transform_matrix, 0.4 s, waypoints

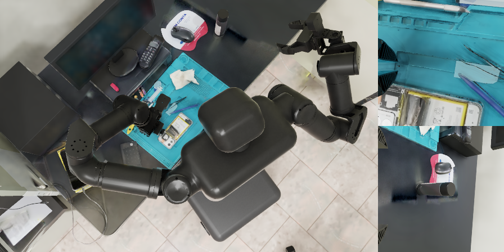R 259 -440 248, 74 32 -59, 38 -93 -2, 94. L 267 173 23, 0 0 -100, -90 -44 0, 12. Camera -36 206 1445, 16 -12 -98, -57 -82 0
right matrix: 0.553 0.378 0.742 0.259 0.209 -0.925 0.316 -0.440 0.806 -0.020 -0.591 0.248; gripper: 0.094
left matrix: 0.436 -0.900 -0.002 0.267 -0.900 -0.436 -0.001 0.173 0.000 0.002 -1.000 0.023; gripper: 0.012

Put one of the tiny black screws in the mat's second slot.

left matrix: 0.439 -0.898 -0.002 0.267 -0.898 -0.439 -0.001 0.173 -0.001 0.003 -1.000 0.014; gripper: 0.013
